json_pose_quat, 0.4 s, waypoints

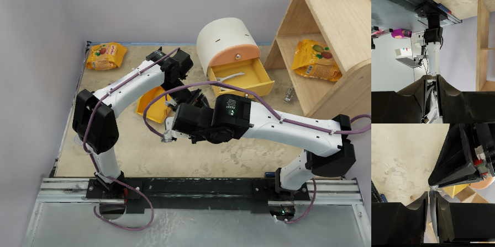R 153 -40 267, 53 13 -84, 83 11 54, 13. L 181 -31 241, -44 -65 -63, 81 -59 5, 18. Camera -168 31 879, 46 1 -89, 1 -100 -1
{"right": {"position": [0.153, -0.040, 0.267], "rotation": [0.165, 0.626, 0.726, 0.233], "gripper": 0.013}, "left": {"position": [0.181, -0.031, 0.241], "rotation": [0.214, 0.808, 0.399, -0.376], "gripper": 0.018}}

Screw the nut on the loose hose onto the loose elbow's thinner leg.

{"right": {"position": [0.152, -0.041, 0.269], "rotation": [0.138, 0.663, 0.699, 0.231], "gripper": 0.000}, "left": {"rotation": [0.215, 0.809, 0.399, -0.376], "gripper": 0.000}}
